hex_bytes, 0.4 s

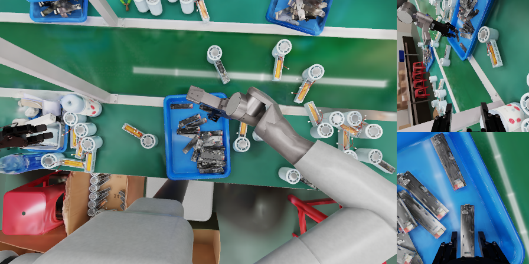R 41 696 110, -29 95 13, 39 0 92, 32. L -449 481 15, 83 50 26, -39 84 -37, 45. Camera 726, -2 100 3, 100 2 0

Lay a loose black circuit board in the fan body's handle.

8158117E67FD80C805FFF800800800800800800595
